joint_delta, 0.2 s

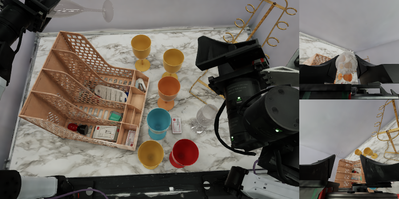R joints 57 57 77 -19 63 49, 259 -159 467, 100 -9 -1, -7 -63 -77, 87. L joints 2 90 94 -11 20 -51, 483 243 419, 95 -30 -12, -9 -61 79, 56. Camera 17 -9 797, 40 -1 -92, -5 -100 -1

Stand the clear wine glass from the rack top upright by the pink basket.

R450478507436414393501 L522557558457485611459
